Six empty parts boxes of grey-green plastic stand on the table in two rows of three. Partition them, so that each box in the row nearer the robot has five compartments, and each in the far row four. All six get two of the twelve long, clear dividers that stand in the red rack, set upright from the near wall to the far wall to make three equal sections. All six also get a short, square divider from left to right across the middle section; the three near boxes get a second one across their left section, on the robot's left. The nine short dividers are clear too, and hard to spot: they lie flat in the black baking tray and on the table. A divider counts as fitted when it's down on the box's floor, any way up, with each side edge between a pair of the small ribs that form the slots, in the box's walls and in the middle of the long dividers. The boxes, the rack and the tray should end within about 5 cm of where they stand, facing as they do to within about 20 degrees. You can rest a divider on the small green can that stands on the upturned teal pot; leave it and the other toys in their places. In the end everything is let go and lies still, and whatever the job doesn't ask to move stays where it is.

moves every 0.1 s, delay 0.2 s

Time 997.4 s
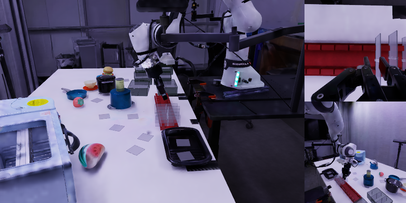C522 R513612530536593503507501400022e559463567

R500508494
R499507495
R499506496
R499505496
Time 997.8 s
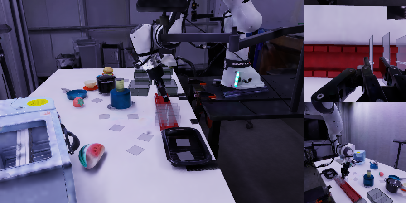C522 R514612527536593504507501400022e559464566

R500505497
R500504498
R500502500
hold
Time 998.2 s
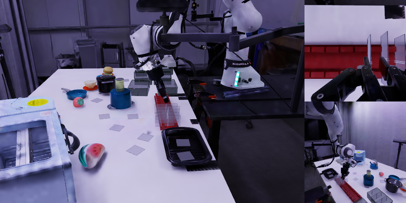C522 R514613526536593502506500400022e558464566

hold
hold
hold
hold
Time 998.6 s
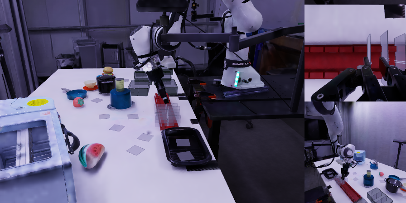C522 R514614526536593502505500400022e558465565

hold
R499501500
R497504501
R496506501499500501500
R497509501
R499511501
R501511501
R502512501
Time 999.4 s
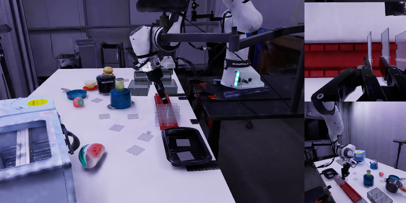C522 R513615527536593502505500400022e558465565

R502512501
R502511501500499499500
R502511502
R502511502
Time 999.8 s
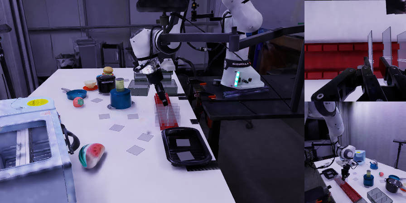C522 R513618527536593501504500400022e556466565

R501511502
R501509501
R500506501
R500504501
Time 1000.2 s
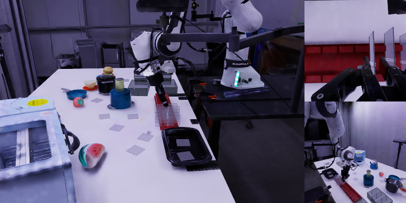C522 R514620527536593501504500400022e555468564

R499503501
R499502501
R499502501
R499502501
R499502501
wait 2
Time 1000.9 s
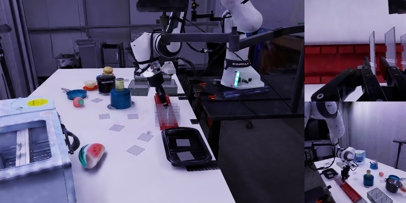C522 R514621527536593501504500400022e554468564

R499500501501499500478
R499500501501499500478
R500500501501499500481
R501500501501500500490
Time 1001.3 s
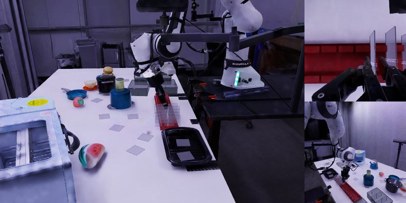C522 R514622527536593502505500400015e554469564

R501500501500500499493
R501500501500501499493
R501500501500501499493
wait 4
R501495500
R501490500
R501483500
R501477500
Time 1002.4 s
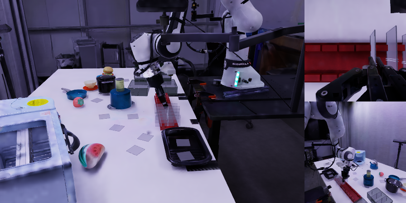C522 R514622527536593502506500400007e554469564

R499470508
R498465516
R494467533500501502493
R491471547
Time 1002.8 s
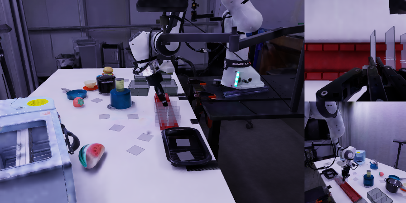C522 R513619528537593503506501400007e555467565

R490475563499499503493
R489477572499498503493
R488478579499498504493
R487477583499497504493
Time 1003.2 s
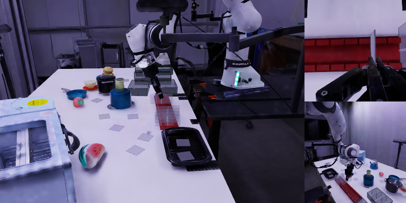C522 R508613541536593502503501400007e558464570

R486479584499497504493
R486480583499497505493
R485483582499497505493
R484486581499497505493
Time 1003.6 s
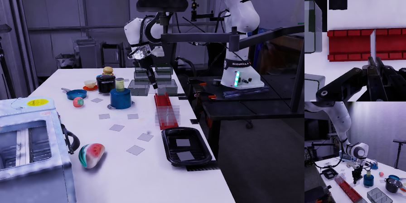C522 R501609567533594502503501400008e560461578

R481488580499497505493
R478490580499497506493
R475493580499497506493
R473496580499497505493
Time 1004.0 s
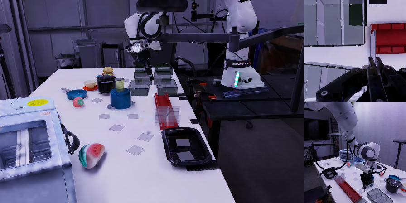C522 R497607593530595501503500400008e561461585

R472500579499497505493
R471503579499496505493
R472503574499496504493
R472503570499497503493
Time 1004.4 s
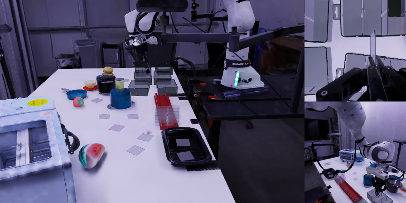C522 R491605619525597501503500400008e559463593

R474503561499497503493
R476502555499497502493
R479507544499497502493
R481511535
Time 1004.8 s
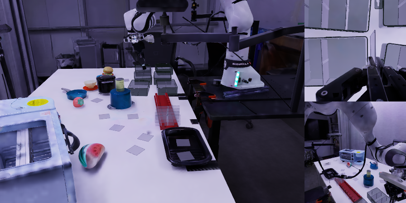C522 R485605641522597501504500400008e555468600

R485517520
R488521509
R491516501
R491509498
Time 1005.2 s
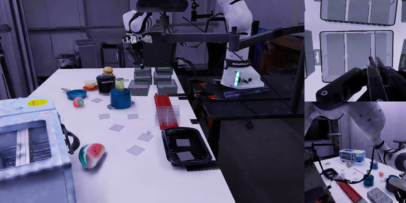C522 R482609652522598502505501400008e551473605

R491502498499499502493
R491498498499499503493
R491497497499499503493
R492497497499499503493
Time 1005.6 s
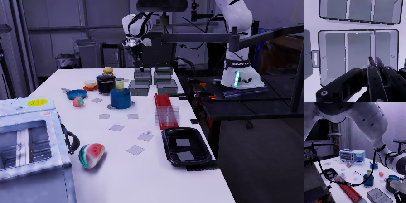C522 R482613653523597501505500400007e549476606

R494498496498499502493
R495499496
R497499497
R498500498
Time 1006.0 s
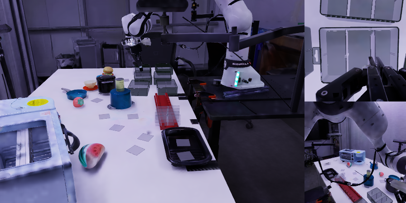C522 R480612653522598501506500400007e549476606

hold
hold
hold
hold
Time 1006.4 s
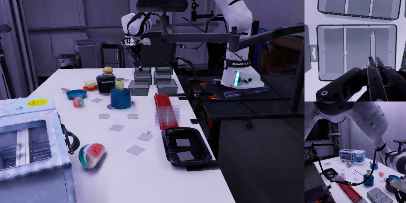C522 R480612652521598500506499400007e549476606

R504500501501500501493
R506501500
R510501500
R511501499
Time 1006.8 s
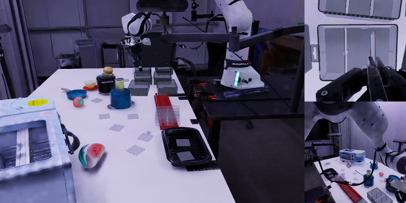C522 R480612652521598500506499400007e549476606

R513500499501500499493
R514499499
R515499499502499498493
R514499500502499496493
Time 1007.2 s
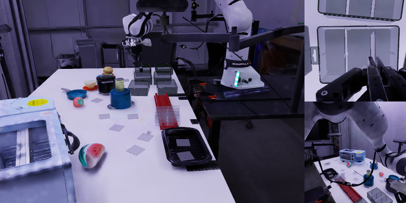C522 R481613653521598500506499400007e549476607

R512498500502499493493
R510499501503499491493
R508500502503499488493
R503502503504499487493
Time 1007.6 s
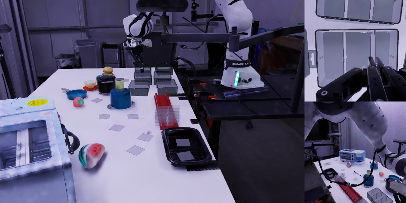C522 R482614652522598500506498400007e549476607

R500504505504500487493
R499506506505500489493
R500507507505501491493
R502505508505501493493
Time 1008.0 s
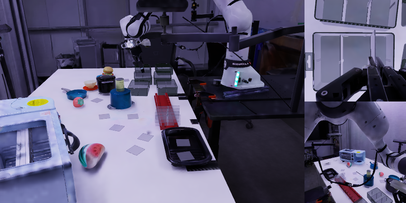C522 R483614651530595499507496400007e547479607

R503502508505501494493
R504499508506501495493
R504498507506501495493
R505497506505501495493
